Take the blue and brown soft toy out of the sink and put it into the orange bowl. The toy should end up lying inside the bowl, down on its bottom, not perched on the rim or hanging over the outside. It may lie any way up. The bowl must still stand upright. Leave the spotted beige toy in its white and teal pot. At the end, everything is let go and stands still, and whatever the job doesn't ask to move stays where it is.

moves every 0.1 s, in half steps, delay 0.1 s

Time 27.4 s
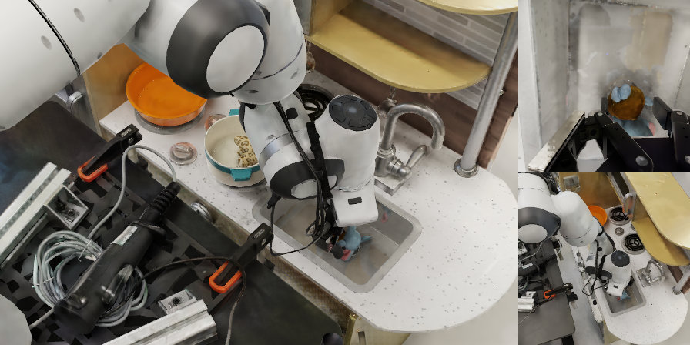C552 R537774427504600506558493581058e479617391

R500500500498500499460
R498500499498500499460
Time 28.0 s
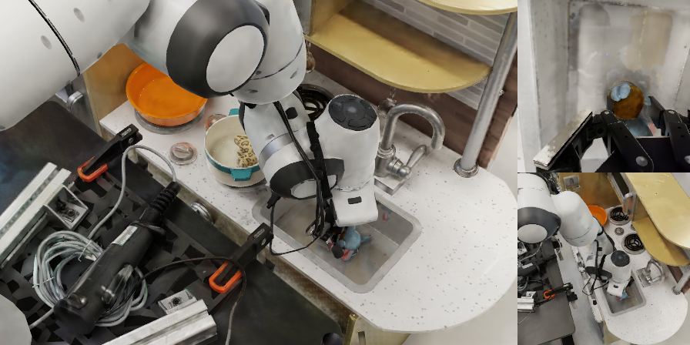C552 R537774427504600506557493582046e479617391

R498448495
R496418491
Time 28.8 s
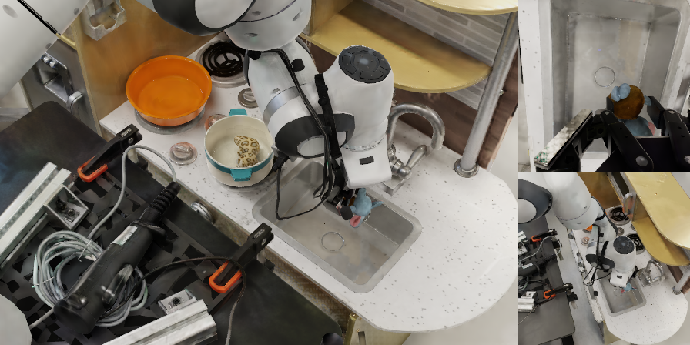C552 R538748431503600509556491582046e477593390

R354342535512488527490
R336370551512486527490
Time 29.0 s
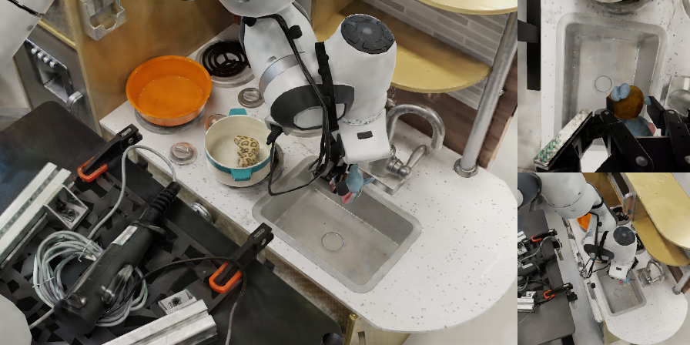C552 R532736434498599512555491583046e475582387

R323412562514486528490
R322442568514486528490
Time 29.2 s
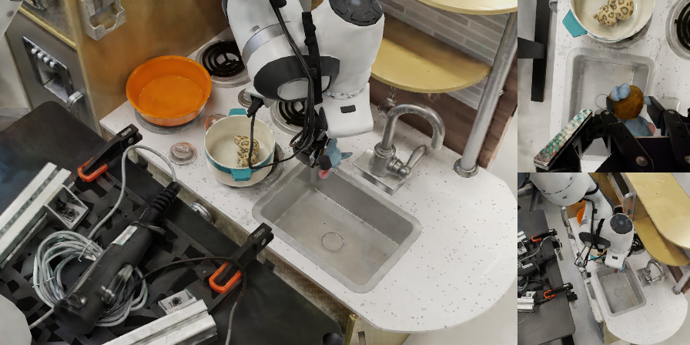C552 R525729438494599515554491584046e473575386

R328464573513486526490
R337476578513484526490
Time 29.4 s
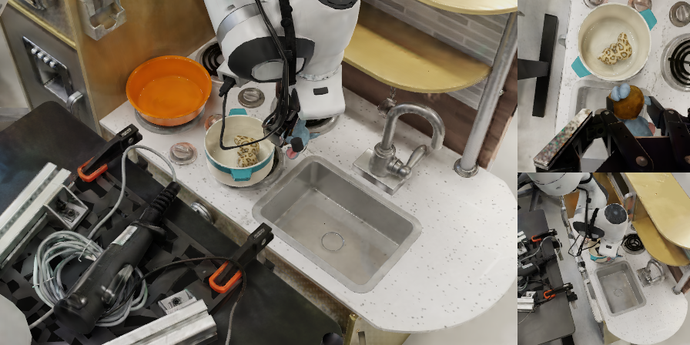C552 R508724447485597519552491585046e469570386

R346480586514486524490
R355482595514486524490
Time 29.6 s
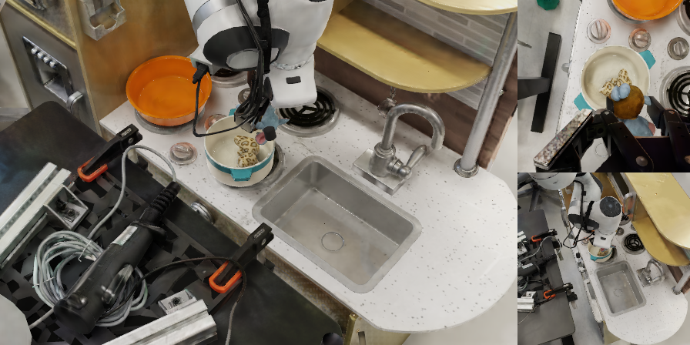C552 R496723455479595522549491587046e468570386

R364488607515486522490
R370494617513486521490
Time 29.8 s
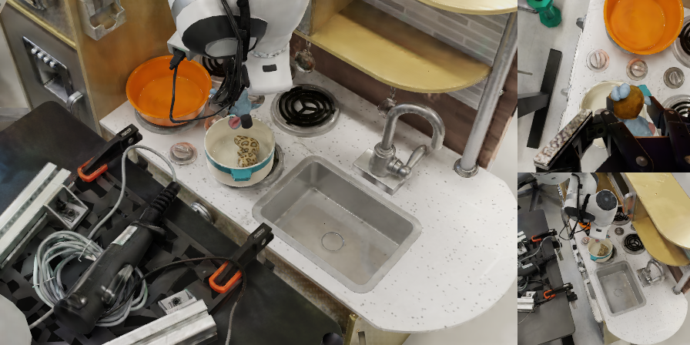C552 R485722462474593525547490588046e467570388

R381508626513488521490
R387520632512490520490
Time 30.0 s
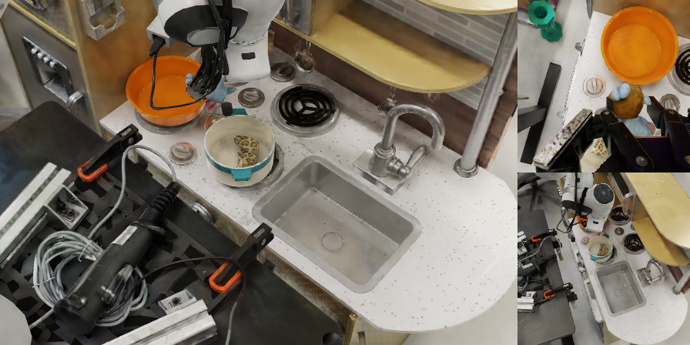C552 R475721471468591527545489589046e466572390

R406538615509494517490
R422550598507496513490
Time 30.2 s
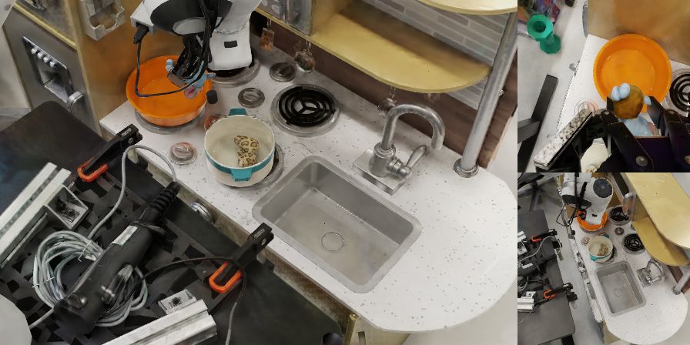C552 R466722480464589529542488590046e465575394

R448552569505498512490
R468546549502502508490
